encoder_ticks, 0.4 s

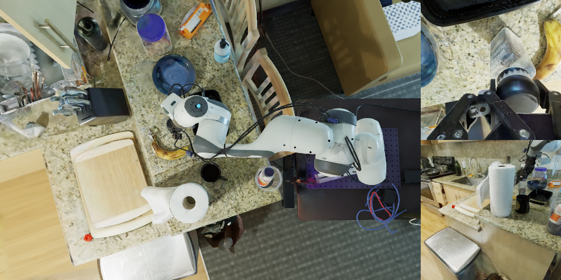R joints 5 27 -17 -81 14 123 -18, 762 -98 150, 30 1 -95, -3 100 0, 53. Camera 620 136 1557, 0 -12 -99, -100 -1 1
2103,2351,1856,1132,2206,3452,1842,53

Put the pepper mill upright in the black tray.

2097,2344,1851,1214,2196,3359,1857,14
